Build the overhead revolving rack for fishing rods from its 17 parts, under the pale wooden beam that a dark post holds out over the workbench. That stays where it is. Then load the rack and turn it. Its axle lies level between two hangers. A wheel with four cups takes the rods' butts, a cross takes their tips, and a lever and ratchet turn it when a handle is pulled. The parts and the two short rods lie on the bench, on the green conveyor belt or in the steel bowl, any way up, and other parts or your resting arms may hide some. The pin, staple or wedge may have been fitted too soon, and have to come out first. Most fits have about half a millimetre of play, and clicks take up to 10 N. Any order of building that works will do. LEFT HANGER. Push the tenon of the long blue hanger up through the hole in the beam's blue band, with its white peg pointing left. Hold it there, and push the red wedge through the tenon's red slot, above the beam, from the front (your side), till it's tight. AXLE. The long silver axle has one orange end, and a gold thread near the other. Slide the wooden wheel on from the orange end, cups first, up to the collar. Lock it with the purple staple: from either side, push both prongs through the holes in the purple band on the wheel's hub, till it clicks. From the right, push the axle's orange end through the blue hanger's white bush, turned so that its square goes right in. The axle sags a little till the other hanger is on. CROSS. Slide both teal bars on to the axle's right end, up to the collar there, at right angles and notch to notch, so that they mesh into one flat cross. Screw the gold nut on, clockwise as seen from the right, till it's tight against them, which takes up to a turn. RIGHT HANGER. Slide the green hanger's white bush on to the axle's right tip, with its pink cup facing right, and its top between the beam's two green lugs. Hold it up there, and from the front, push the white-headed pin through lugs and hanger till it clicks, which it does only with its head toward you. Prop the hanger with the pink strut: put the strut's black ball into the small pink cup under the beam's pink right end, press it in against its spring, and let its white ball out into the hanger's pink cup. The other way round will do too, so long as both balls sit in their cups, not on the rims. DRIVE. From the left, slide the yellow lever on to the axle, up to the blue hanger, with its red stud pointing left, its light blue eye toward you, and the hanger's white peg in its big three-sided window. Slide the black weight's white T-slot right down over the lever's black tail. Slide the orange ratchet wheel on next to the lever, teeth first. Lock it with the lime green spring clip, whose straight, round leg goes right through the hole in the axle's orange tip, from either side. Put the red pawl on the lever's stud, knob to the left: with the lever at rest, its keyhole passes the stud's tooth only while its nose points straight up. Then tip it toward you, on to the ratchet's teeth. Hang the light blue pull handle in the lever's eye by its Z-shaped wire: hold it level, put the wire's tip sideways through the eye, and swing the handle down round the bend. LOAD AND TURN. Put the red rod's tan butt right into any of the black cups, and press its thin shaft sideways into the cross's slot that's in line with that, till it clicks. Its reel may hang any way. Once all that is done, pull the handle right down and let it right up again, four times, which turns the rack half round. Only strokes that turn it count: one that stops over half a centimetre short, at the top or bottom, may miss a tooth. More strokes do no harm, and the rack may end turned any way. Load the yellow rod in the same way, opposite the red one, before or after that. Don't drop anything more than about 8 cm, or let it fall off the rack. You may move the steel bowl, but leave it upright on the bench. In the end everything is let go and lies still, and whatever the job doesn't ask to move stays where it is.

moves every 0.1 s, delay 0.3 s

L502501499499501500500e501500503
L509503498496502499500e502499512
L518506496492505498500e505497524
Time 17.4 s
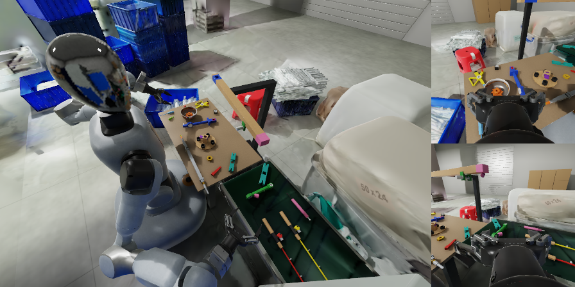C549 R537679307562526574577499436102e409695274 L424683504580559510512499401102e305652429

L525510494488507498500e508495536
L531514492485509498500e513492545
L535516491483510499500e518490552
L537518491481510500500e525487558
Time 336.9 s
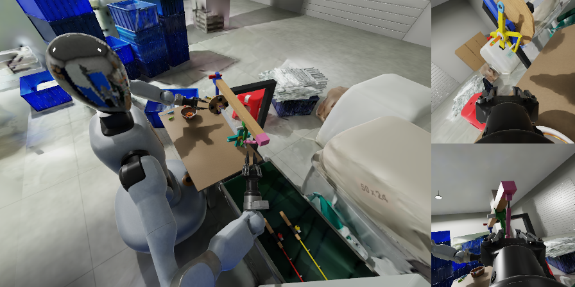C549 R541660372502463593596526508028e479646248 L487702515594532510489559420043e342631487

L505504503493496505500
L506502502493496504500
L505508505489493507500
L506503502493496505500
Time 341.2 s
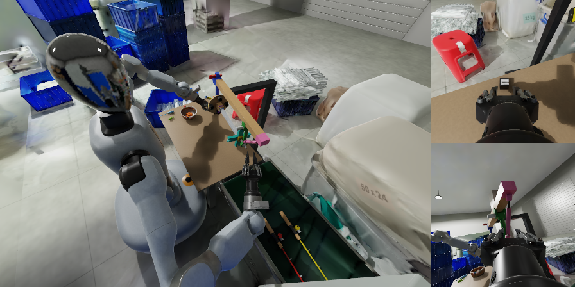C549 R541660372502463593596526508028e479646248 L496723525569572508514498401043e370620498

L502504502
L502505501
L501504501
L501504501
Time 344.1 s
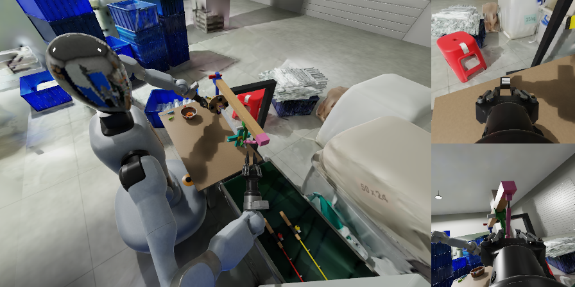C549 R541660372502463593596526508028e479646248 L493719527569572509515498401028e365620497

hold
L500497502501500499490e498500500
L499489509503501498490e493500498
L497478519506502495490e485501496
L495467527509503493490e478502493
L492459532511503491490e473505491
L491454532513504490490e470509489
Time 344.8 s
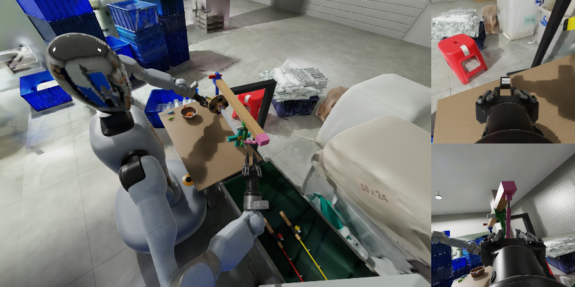C549 R541660372502463593596526508028e479646248 L493716529570570510513502401028e363620496

L488454529514505489490e469516488
L488456523514507489490e469523487
L489461517515508490490e473530487
L493465510515508490490e478535487
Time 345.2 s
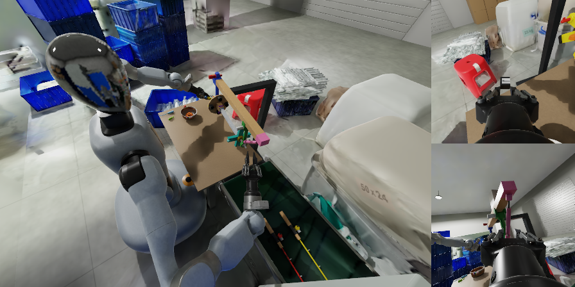C549 R541660372502463593596526508028e479646248 L489700541579559516507518402028e353624492

L498474501514510492490e485542488
L506480491514512492490e493548490
L514482486514513492490e502548492
L520488481513513494490e510545495
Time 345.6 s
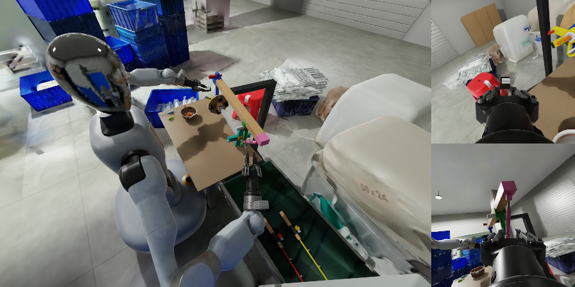C549 R541660372502463593596526508028e479646248 L485686546588545517498539408028e343635487

L525491478513513495490e517542497
L528491475513512496490e522538498
L529492475511511497490e524533500
L529491475510511498490e525526501
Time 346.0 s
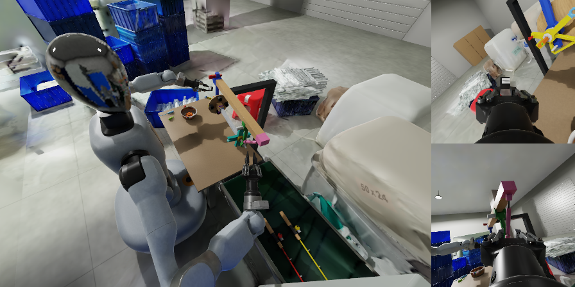C549 R541660372502463593596526508028e479646248 L491681539593535507484558420028e344654484

L526492480509509498490e523519502
L520493486507506498490e518514501
L511497491503504499490e511508501
L504498496e505503500
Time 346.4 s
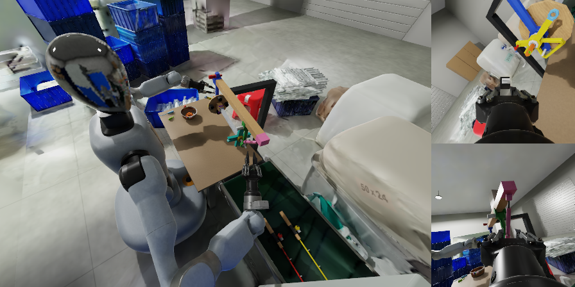C549 R541660372502463593596526508028e479646248 L502679529595533498474571434028e352666484

hold
hold
hold
hold
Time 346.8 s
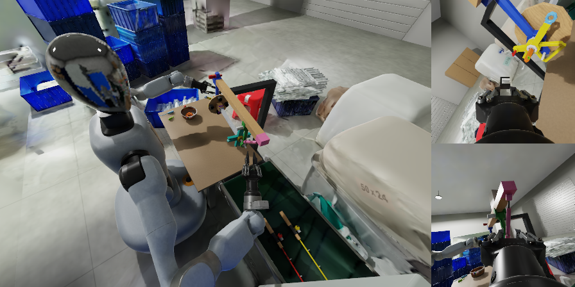C549 R541660372502463593596526508028e479646248 L506678525595532494472574439028e357669484

L504498495501503500490e505503501
L513495482504511498490e519509502
L522491466508520497490e536515504
L527491457511526498490e550515506
L529490458515527498490e557509508
L526492468515523498490e553502507
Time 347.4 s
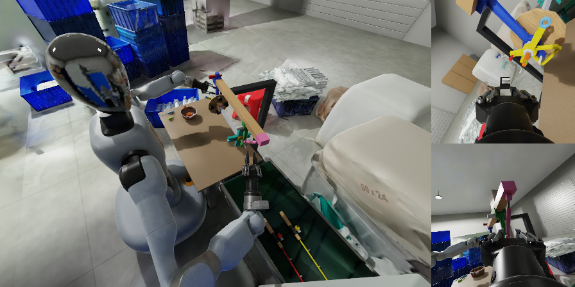C549 R541660372502463593596526508028e479646248 L509677519594531484465577446028e362671485

L517494481511515499490e536498505
L508496495504505500490e515498502
L502498500
hold
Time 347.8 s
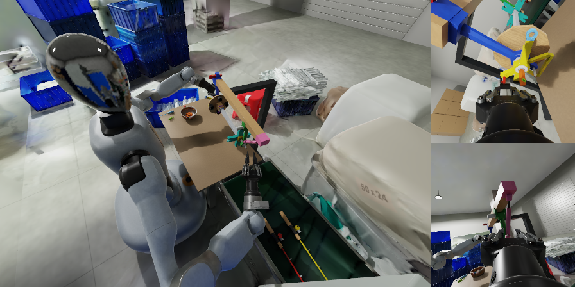C549 R541660372502463593596526508028e479646248 L519675503584536459453585478028e381675487

hold
hold
L499502499
L498504499
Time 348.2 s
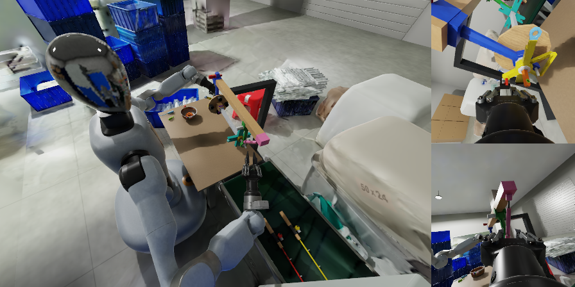C549 R541660372502463593596526508028e479646248 L520674503583537458452586481028e384675487

L498503499
L498502500
L498502500
L498502501
L497502501
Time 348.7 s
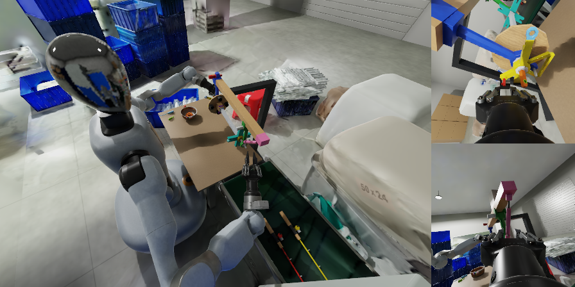C549 R541660372502463593596526508028e479646248 L520675502583537457452586480028e384675487

L497502501
L498502501
hold
hold
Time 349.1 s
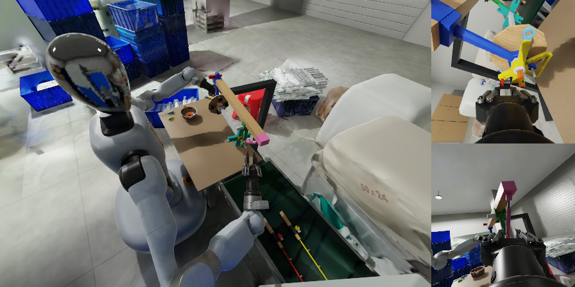C549 R541660372502463593596526508028e479646248 L519677502583536457452586480028e383676487

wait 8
L499501499
L499502499
L498503499
L498503500
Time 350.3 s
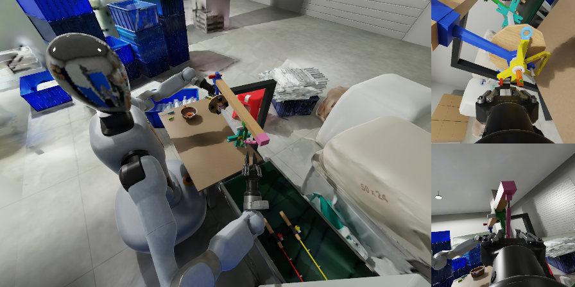C549 R541660372502463593596526508028e479646248 L519677502583536458452586480028e383676487

L498503500
L499502499
L499503499
L498504499
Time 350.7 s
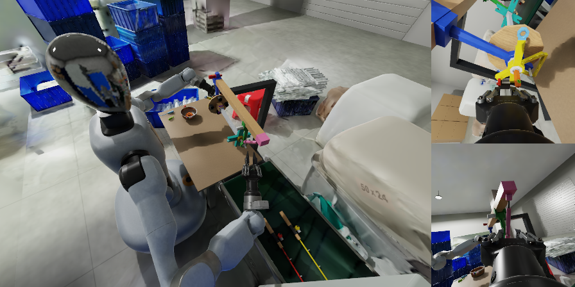C549 R541660372502463593596526508028e479646248 L518678502583536458452586481028e382676486

L497505499
L497505499
L498504499
L498504499
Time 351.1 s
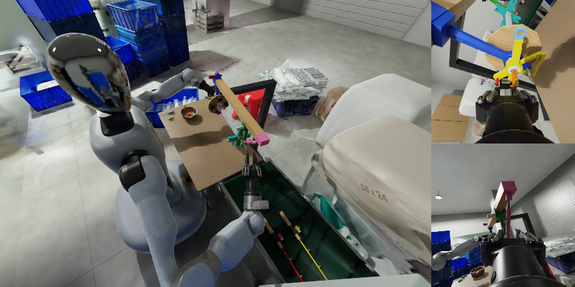C549 R541660372502463593596526508028e479646248 L517679501583536458452586480028e381676486

L498504499
L498504499
L498504499e501505497
L498503499e501505497
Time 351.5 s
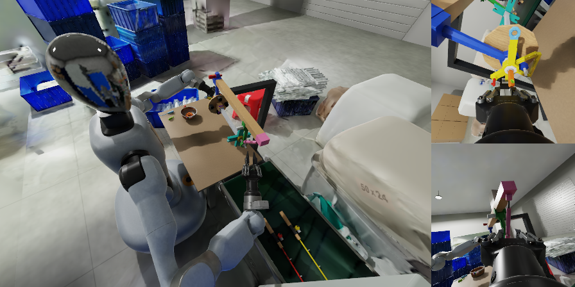C549 R541660372502463593596526508028e479646248 L517681501583536458452586480028e380677486

L499502498
L499503498
L499503498
L499503498
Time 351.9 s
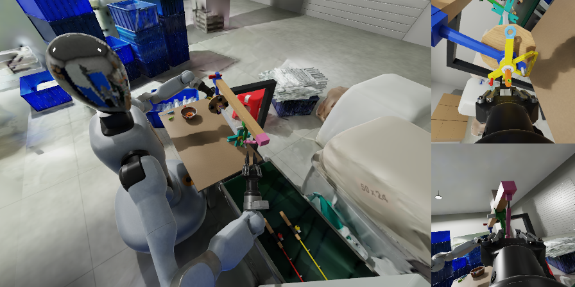C549 R541660372502463593596526508028e479646248 L516682501583536458452586480028e379678485

L499504498
L500500500
hold
hold
